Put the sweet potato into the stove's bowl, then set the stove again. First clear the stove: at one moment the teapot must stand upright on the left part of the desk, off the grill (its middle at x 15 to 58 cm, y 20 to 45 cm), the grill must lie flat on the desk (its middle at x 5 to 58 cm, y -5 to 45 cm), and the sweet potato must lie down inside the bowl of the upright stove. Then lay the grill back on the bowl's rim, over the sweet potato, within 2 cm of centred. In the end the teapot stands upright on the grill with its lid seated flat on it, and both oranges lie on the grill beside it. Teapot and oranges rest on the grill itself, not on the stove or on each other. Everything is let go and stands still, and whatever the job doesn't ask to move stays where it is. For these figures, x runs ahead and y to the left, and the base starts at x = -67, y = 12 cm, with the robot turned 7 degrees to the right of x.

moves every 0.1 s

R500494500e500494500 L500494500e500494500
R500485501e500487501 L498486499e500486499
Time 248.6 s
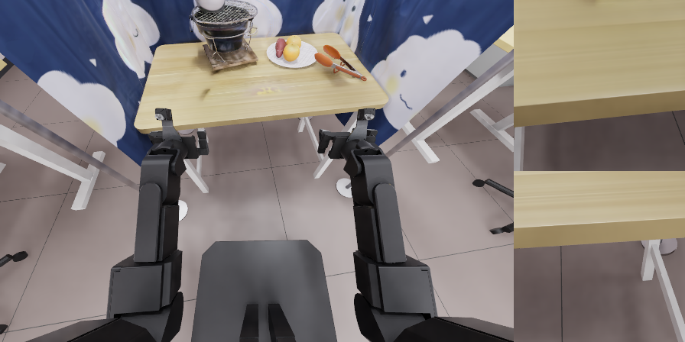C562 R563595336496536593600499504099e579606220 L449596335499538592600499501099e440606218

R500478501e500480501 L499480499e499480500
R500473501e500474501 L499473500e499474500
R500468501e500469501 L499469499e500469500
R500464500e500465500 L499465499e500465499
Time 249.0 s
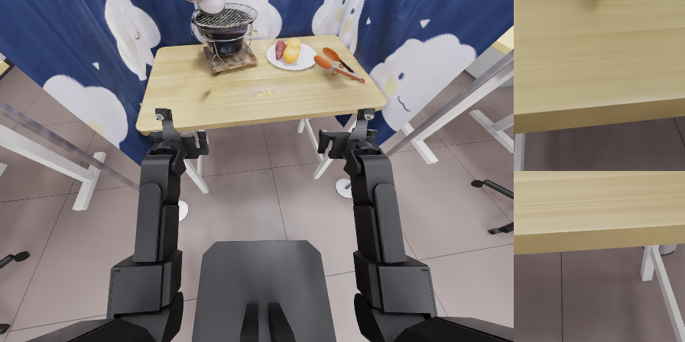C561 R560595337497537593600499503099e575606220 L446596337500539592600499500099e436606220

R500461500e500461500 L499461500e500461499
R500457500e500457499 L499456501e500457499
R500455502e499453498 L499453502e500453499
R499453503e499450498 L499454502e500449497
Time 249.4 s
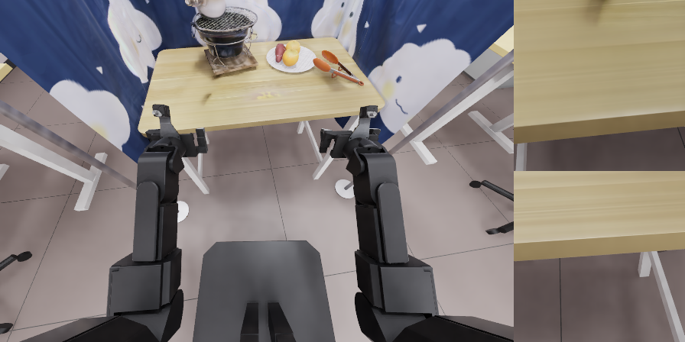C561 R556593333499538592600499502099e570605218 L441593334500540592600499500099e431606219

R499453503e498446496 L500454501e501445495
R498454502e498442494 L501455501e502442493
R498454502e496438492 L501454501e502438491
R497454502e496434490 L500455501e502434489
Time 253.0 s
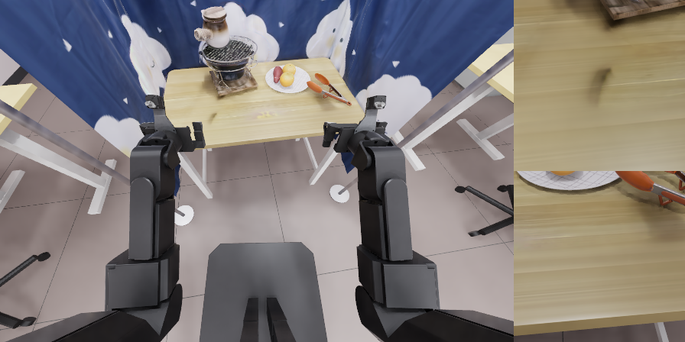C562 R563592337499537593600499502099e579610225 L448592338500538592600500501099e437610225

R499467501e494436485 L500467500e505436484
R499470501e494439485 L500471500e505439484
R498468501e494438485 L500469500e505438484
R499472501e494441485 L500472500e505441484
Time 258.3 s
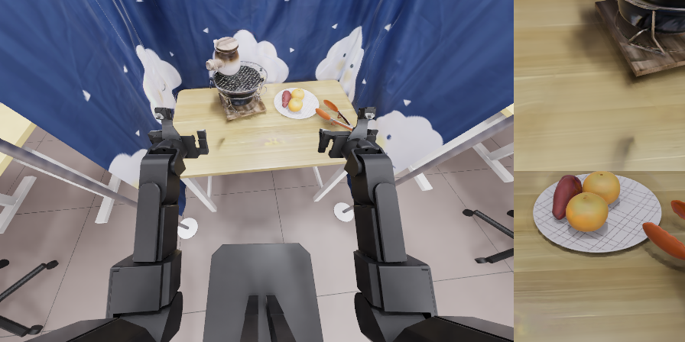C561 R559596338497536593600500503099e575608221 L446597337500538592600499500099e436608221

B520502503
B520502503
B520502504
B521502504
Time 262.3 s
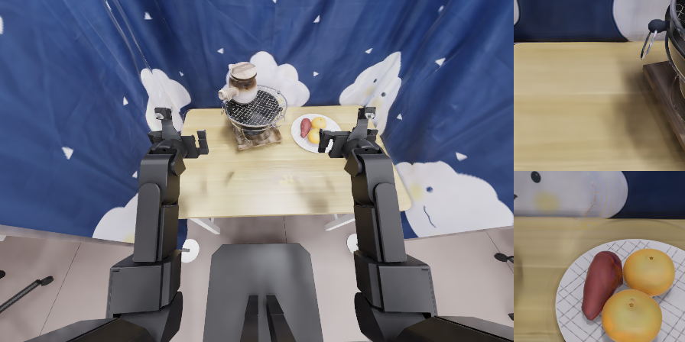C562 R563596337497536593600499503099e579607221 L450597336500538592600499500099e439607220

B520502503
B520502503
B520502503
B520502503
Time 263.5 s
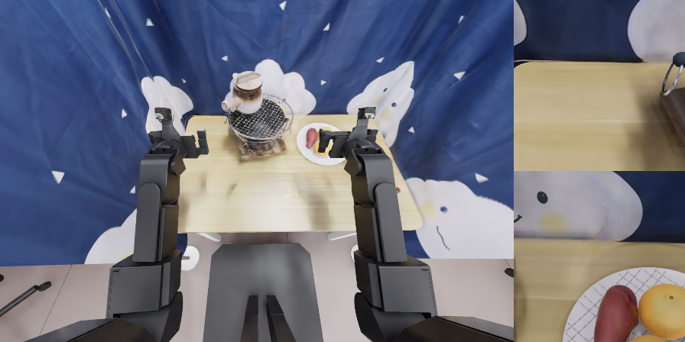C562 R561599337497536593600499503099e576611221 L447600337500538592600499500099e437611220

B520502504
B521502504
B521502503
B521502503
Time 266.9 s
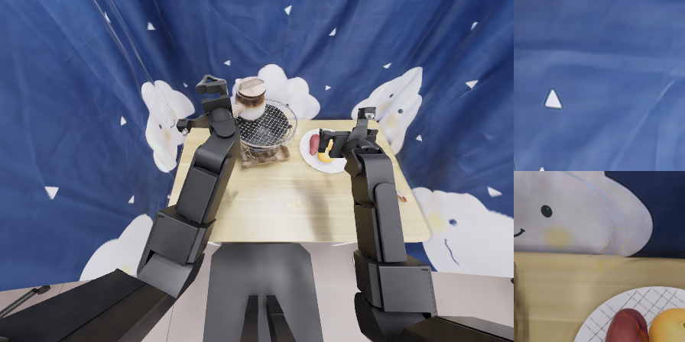C562 R561595338497536593600499503099e576606221 L469576353466504594498400504099e445604250

L525518496487497489500e507495516
L526517494487498492500e507494516
L525514493488499495500e507495514
L524513492488500496500e507495513
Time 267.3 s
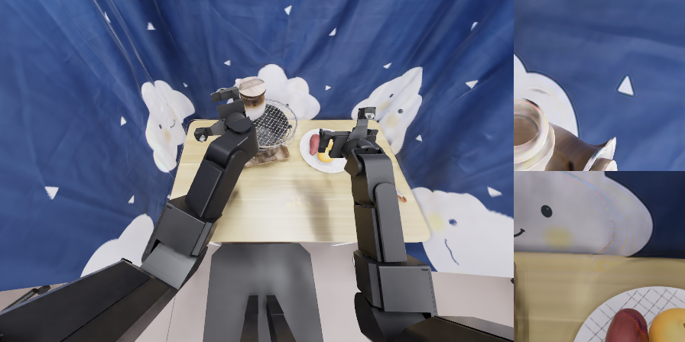C562 R561595338497536593600499503099e576606221 L478585350464527589485404523099e446602255

L522510492489501497500e507495512
L519507493491501498500e506495510
L516505493493501499500e505496509
L515504494494501500500e505496507
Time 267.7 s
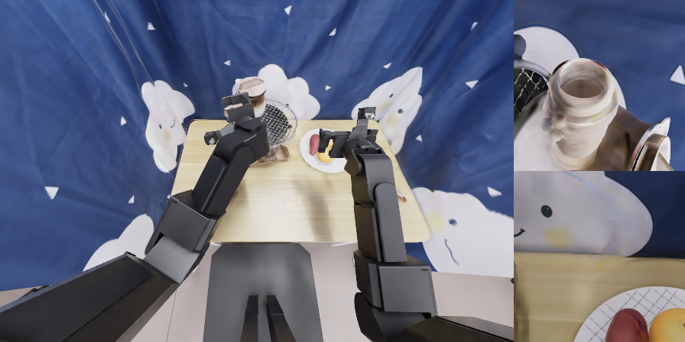C562 R561595338497536593600499503099e576606221 L483589347464540585483408536099e448601258

L512503495495501500500e504497506
L509500498e504497505
L505498500e502498503
L504498500
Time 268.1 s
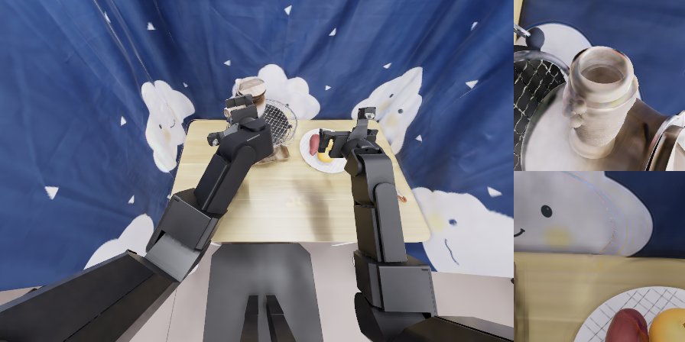C562 R561595338497536593600499503099e576606221 L485590346465543583483410539099e448601259

L504498500
L504497500
L503497500
L503498500
L502499500
L502499500
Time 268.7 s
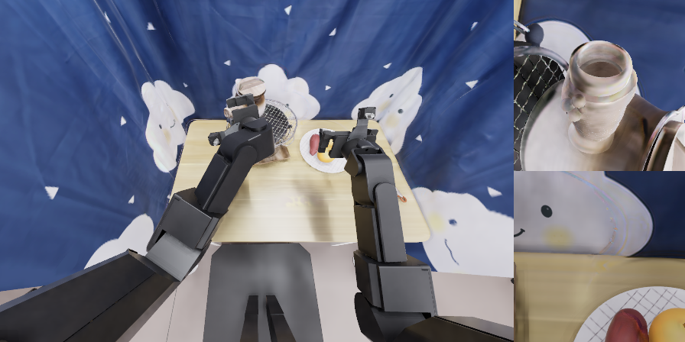C562 R561595338497536593600499503099e576606221 L486590346465543584483410539099e448601260

hold
hold
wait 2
L497504510500500500485
L494510521500500500485
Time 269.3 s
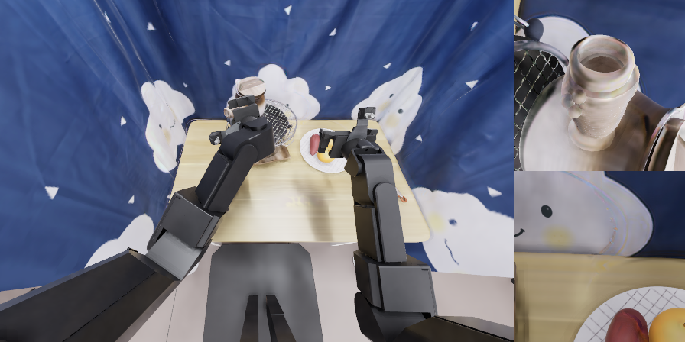C562 R561595338497536593600499503099e576606221 L487590348467543584482410539087e449600260

L487515529499499501479e505497504
L483519531499499502486e507498502
L487516518497497499494
L490511515
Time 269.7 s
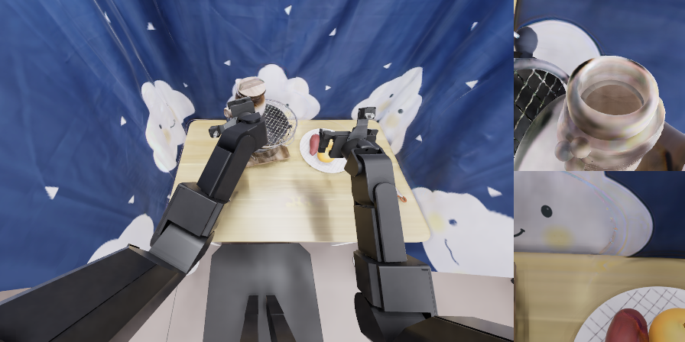C562 R561595338497536593600499503099e576606221 L483596357467543584484410540069e450600262

L491508519e508498503
L486510522e509498503
L488513518
L491508511
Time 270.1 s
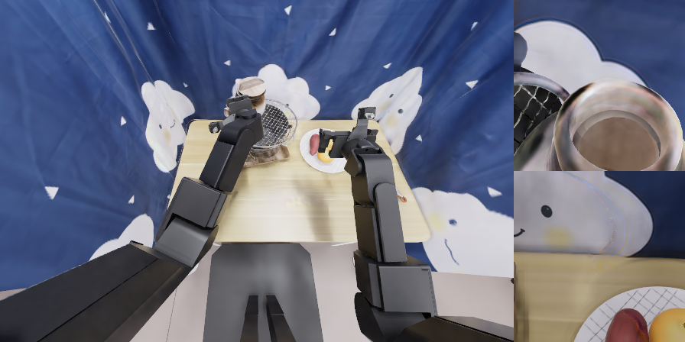C562 R561595338497536593600499503099e576606221 L481600365467544584483410541069e452599264

L491502505
L493499501501499501460
L493499501501499501460
L494500500500499501460
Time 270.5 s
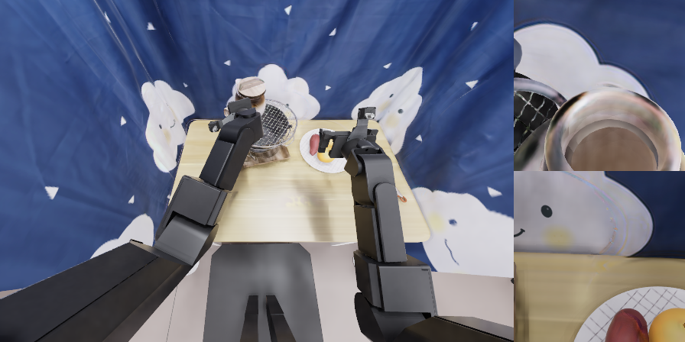C562 R561595338497536593600499503099e576606221 L481600366467543584483410540034e452598265

L495500500500499500466
L495500500500499500469
L496500499500499501469
L497500499500499501469
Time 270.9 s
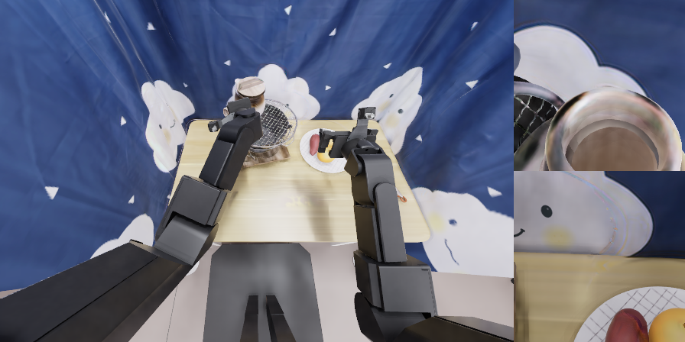C562 R561595338497536593600499503099e576606221 L481600366467543584483410540032e452598265

L498488499
L498476499
L499468501e512497505
L503462504503501498490e515496507
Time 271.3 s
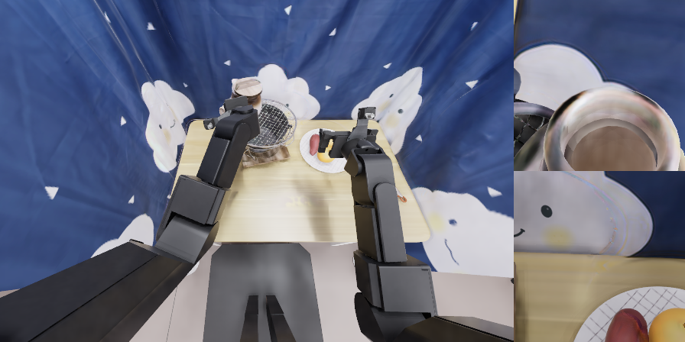C562 R561595338497536593600499503099e576606221 L477598364464547581487412545032e453598265

L507466504505500496490
L510469505507501496490
L508475505506501497490
L507478504505501498490
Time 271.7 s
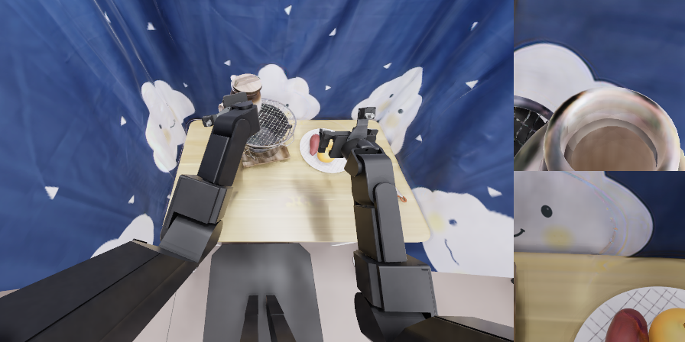C562 R561595338497536593600499503099e576606221 L478595364464546581485412544032e455598265

L507479504505501498490
L507479504505501498490
L507482504504501498490
L505488502
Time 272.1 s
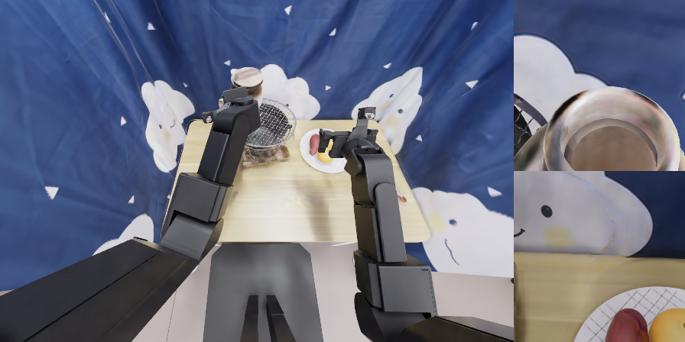C562 R561595338497536593600499503099e576606221 L479591365465544583484410541032e456598266

L503495501
hold
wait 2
L493499489500502500490
L486499478500503500490
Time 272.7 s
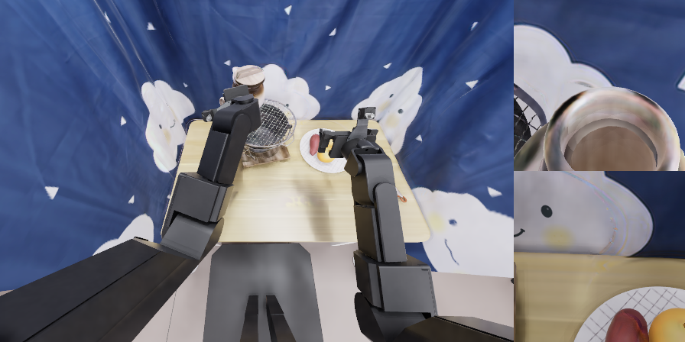C562 R561595338497536593600499503099e576606221 L480589364468543584484410540032e455598265

L477501468500503500490
L473507464499503501490
L474506467499502501490e489513464
L476502467500503501490e492512464
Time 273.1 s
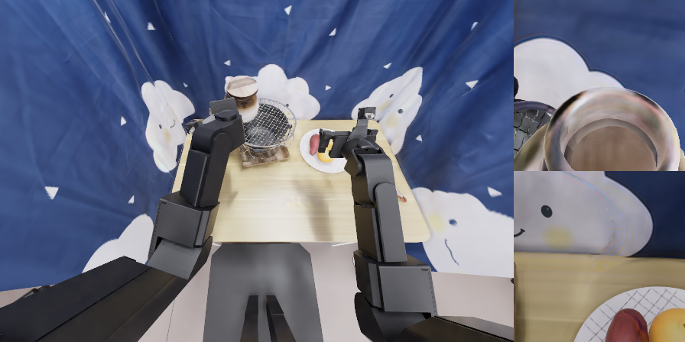C562 R561595338497536593600499503099e576606221 L472590352473544586488410542032e448603255

L476499466501502499490
L479500467500503500490
L475504467499503501490
L472503466500503501490e488506461
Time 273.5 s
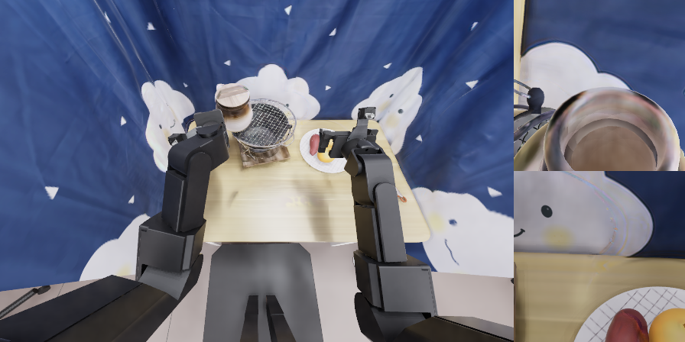C562 R561595338497536593600499503099e576606221 L466589341480543588489410542032e444605243

L475502467500503501490e493505461
L476505465499501499490
L480505466499503500490
L477505467499503502490
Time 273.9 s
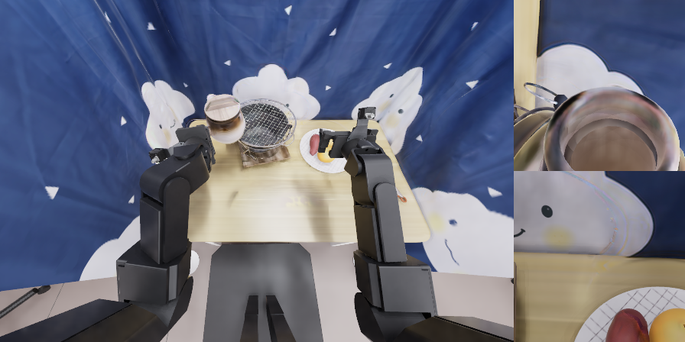C562 R561595338497536593600499503099e576606221 L459590329484543589490410542032e439607230

L475515469499502502490e483497455
L479523470499502502490e484495449
L482526472497500501490
L488532480496502502490
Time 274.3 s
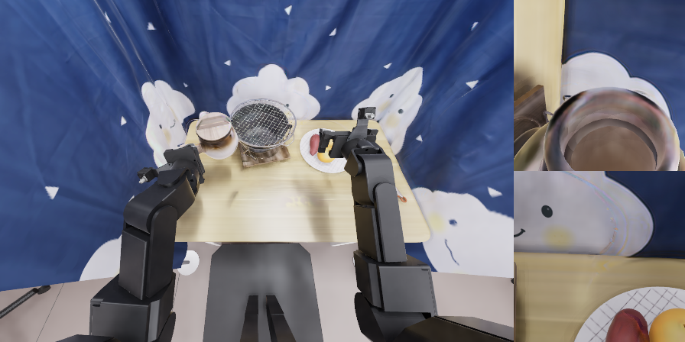C562 R561595338497536593600499503099e576606221 L453596320487543589492410543032e434606215

L489535487
L490540488496500502490
L495549487493501502490
L497549491495501502490
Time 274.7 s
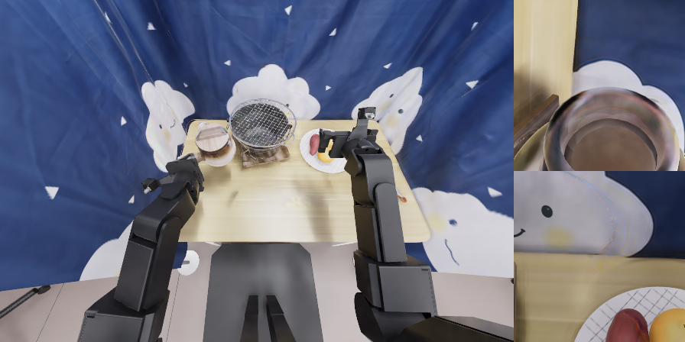C562 R561595338497536593600499503099e576606221 L451605319487541590491409540032e430603206

L497543493495501502490
L496546491494500503490
L496547492496500502490
L497546490494500502490
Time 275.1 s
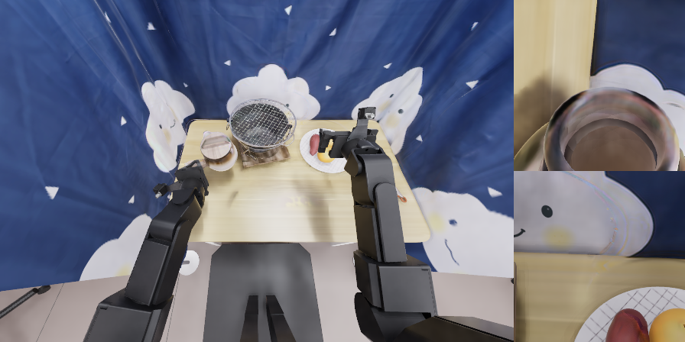C562 R561595338497536593600499503099e576606221 L451617320488539591491408538032e430603204

L497547488494500502490
L498541490496501501490
L498540489494501502490
L497533489495500502490
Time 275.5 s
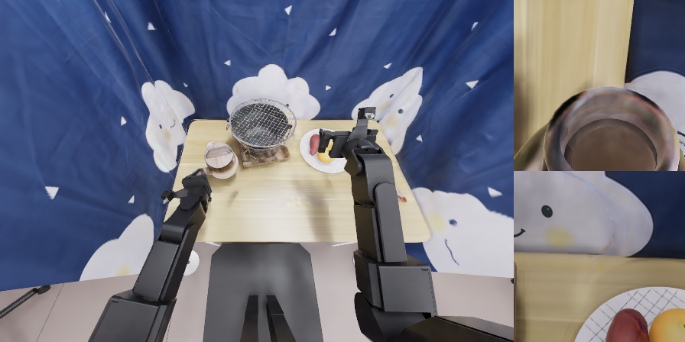C562 R561595338497536593600499503099e576606221 L450629319488542590493409541032e430603203

L498527490496500501490
L499524490497500501490
L500522490497500501490
L501520490496500500490
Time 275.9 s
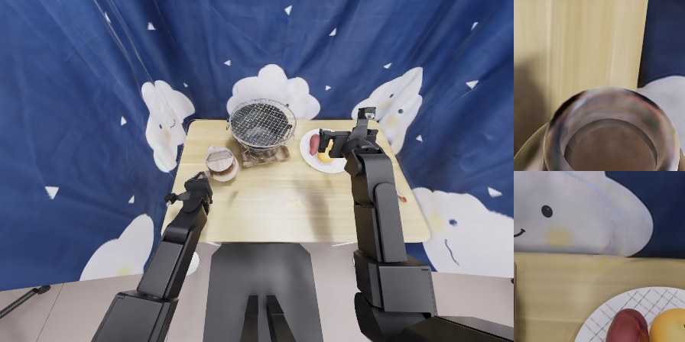C562 R561595338497536593600499503099e576606221 L450636319487542590493409541032e430603203

L500518491497500501490
L500516492
L500517491497501501490
L500517492497501500490
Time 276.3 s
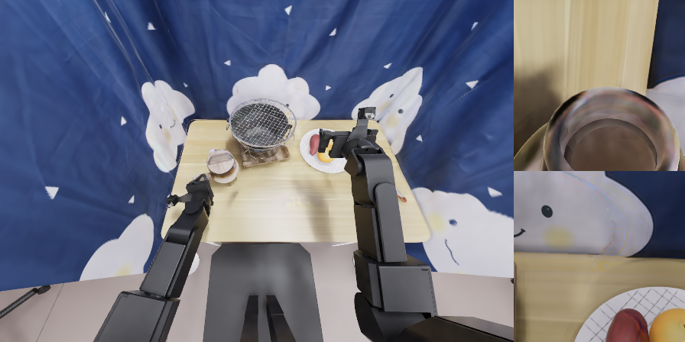C562 R561595338497536593600499503099e576606221 L450639318487542590493409542032e431603203

L500513492
L499510493497500501490
L500507494
L500506494498500501532
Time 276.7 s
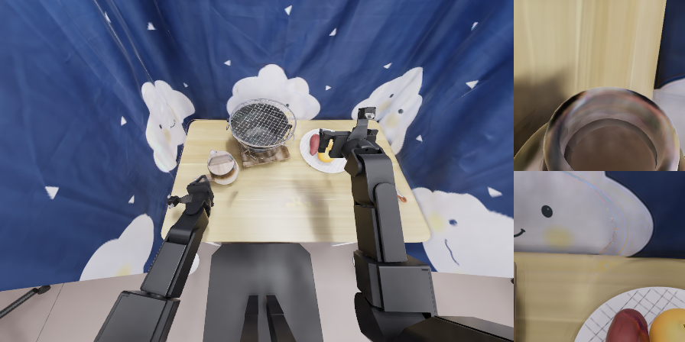C562 R561595338497536593600499503099e576606221 L450640318487543589493410542034e431603203

L500505494498500501532
L500506494498500501527
L501507494498500500507
L500508494
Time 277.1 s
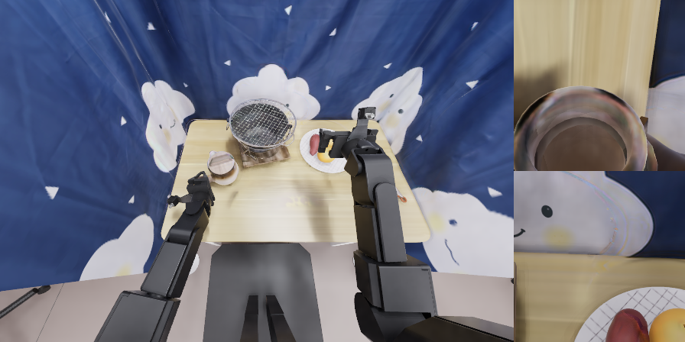C562 R561595338497536593600499503099e576606221 L450640318488542590493409541061e431603203

L500507494
L499506495
L499505495
L499504496
L499503496
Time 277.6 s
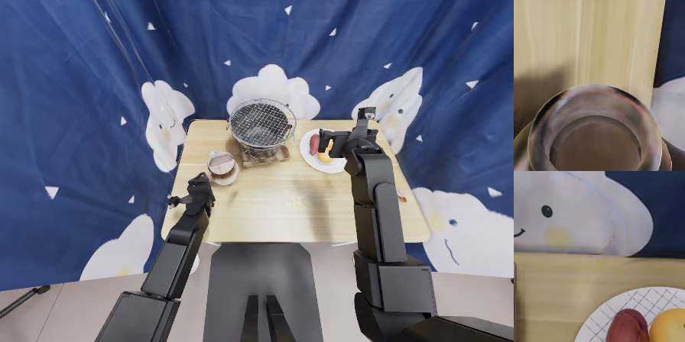C562 R561595338497536593600499503099e576606221 L450641318488543590493410542061e431603203

L499501498
hold
hold
hold
L501493486
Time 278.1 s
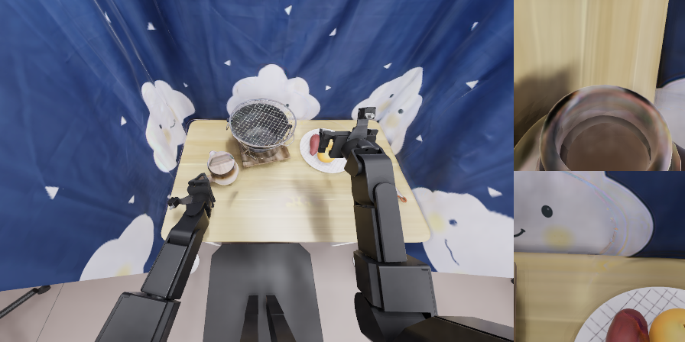C562 R561595338497536593600499503099e576606221 L450641317487543589493410543061e431602201

L503486473
L509474460502502500500
L513464460505503501500
L523459471511506502489
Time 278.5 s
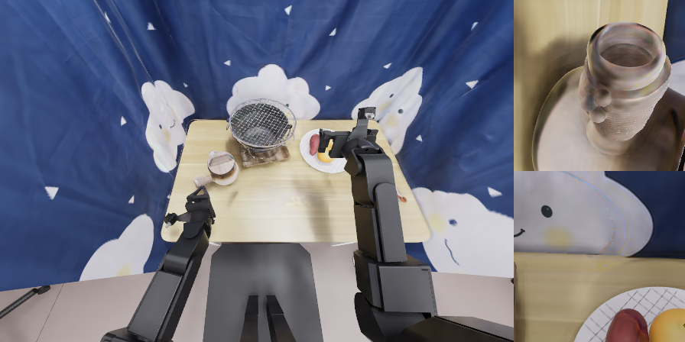C562 R561595338497536593600499503099e576606222 L455635301489541590495409541059e431598188

L531459481515510503489
L537464492515511503485
L538467496515511503491
L543472508514509500491
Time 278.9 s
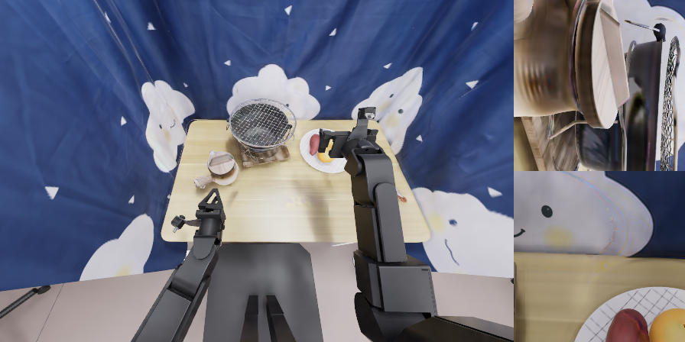C562 R561595338497536593600499503099e576606222 L469621297500521598504402521040e431597185

L546478518512508499495
L547484532511506498500e516520540
L545486541510504497500e520522548
L543490542508504498500
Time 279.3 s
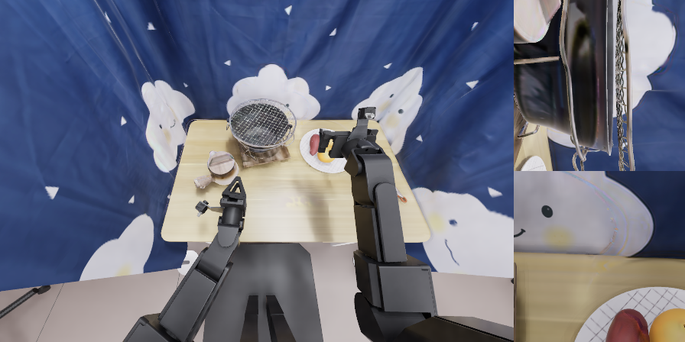C562 R561595338497536593600499503099e576606221 L485617306508509599504400508037e436602195

L543492540506503497500
L534493533505503498500
L525493526505503499500
L511496515503501500500
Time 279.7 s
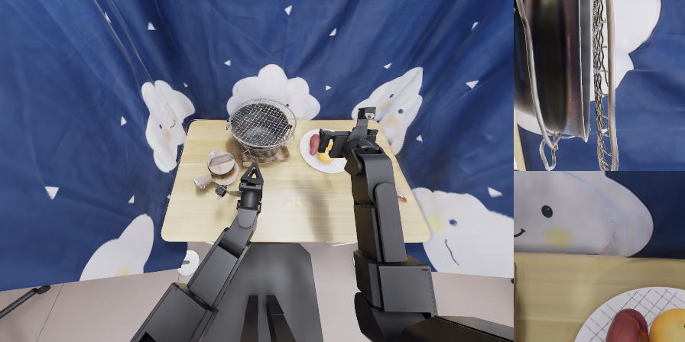C562 R561595338497536593600499503099e576606221 L499615318512502599501400502037e445607209

L505497508
L502494505e497500509
L502493506e497500509
L502492506
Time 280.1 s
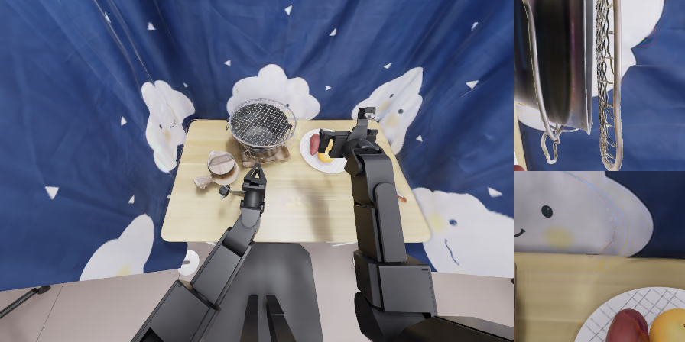C562 R561595338497536593600499503099e576606221 L501616318512502599500400502037e446607210

L498493507
L497495505
L498497503
L498498502
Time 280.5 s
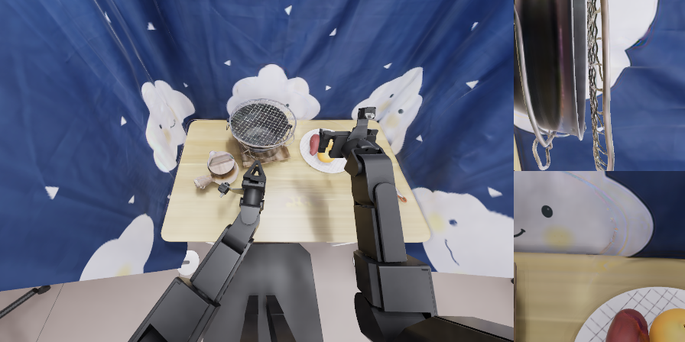C562 R561595338497536593600499503099e576606221 L500614319513500599501400500037e445607212

L499498501
hold
L500498500
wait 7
L500499515
L501499530
L503498526
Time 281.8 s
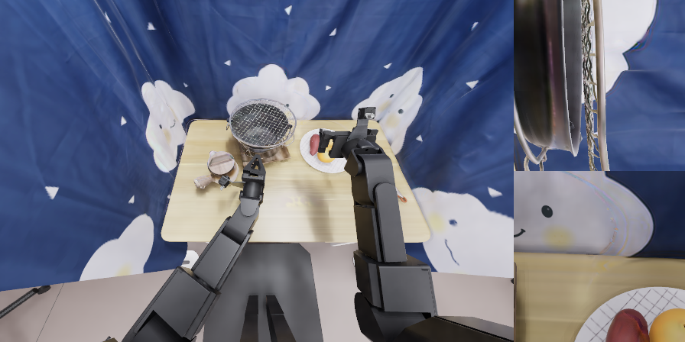C562 R561595338497536593600499503099e576606221 L500613326513499599501400499037e445608218

L503500524
L506504523e504500526
L505503519e501499523
L506497518
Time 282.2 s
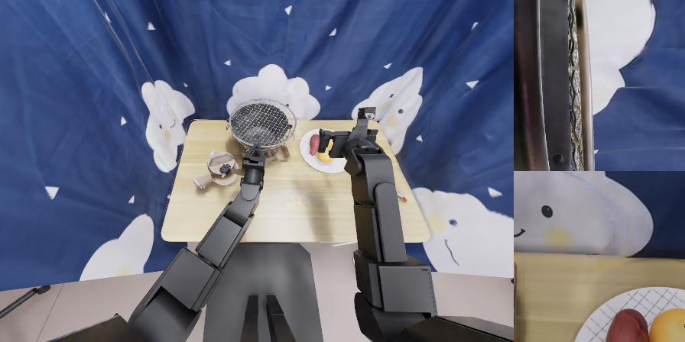C562 R561595338497536593600499503099e576606221 L500612335512499599500400499037e446608227

L506504513
L505506509
L504501505500500500495
L504501500500500499495e500499503
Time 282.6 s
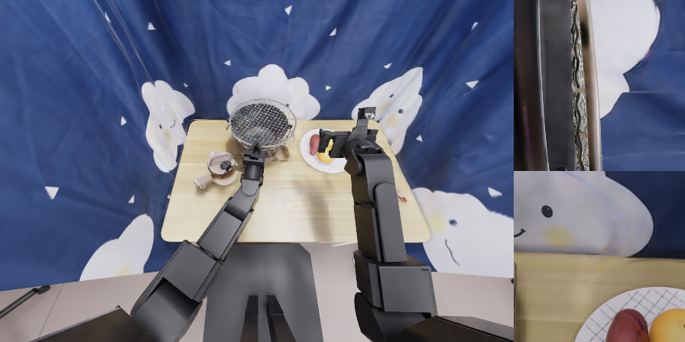C562 R561595338497536593600499503099e576606221 L500614338512499599501400499033e446608230

L504503499499500499492
L506501499500501500492
L504501499500501500492
L503501499499501500492
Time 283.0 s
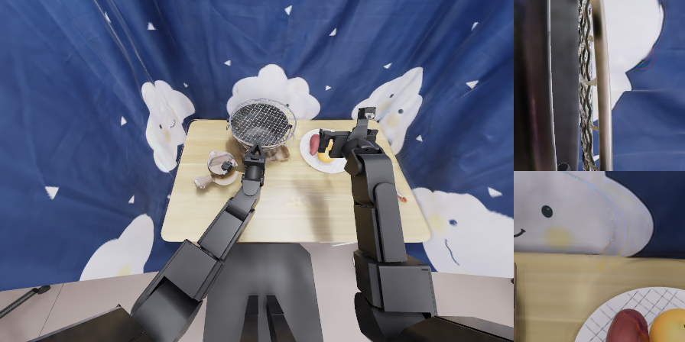C562 R561595338497536593600499503099e576606221 L501614338512500599500400500021e446608230

L502500499500500500492
L501498500501500500492
L501499500500500500493
L500499500500500500495
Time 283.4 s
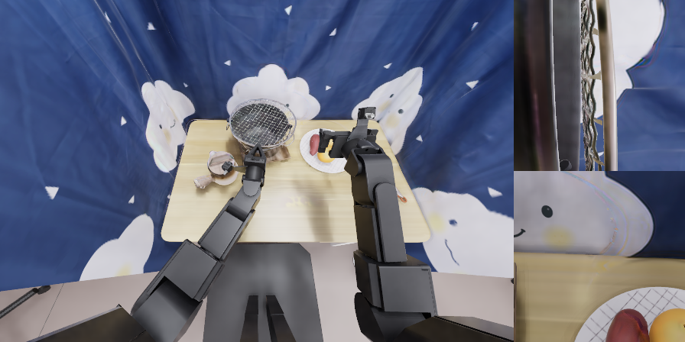C562 R561595338497536593600499503099e576606221 L501614338513499599500400499008e446608230

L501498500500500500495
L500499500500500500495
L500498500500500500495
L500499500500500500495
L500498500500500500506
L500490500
